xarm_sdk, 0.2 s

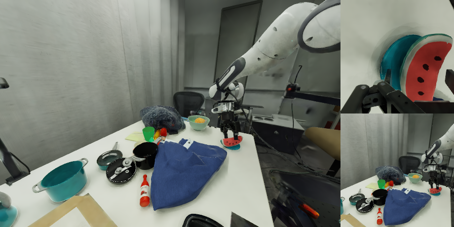R 425 -317 45, -29 38 -88, -62 63 47, 77. Camera 429 357 410, 50 -80 -33, -85 -53 -1
arm.set_servo_cartesian([424.7, -316.9, 44.8, 151.7, 3.1, -136.9])
arm.set_gripper_position(745)

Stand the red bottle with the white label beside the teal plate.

arm.set_servo_cartesian([446.7, -317.6, 101.0, 151.9, 4.0, -133.7])
arm.set_gripper_position(751)
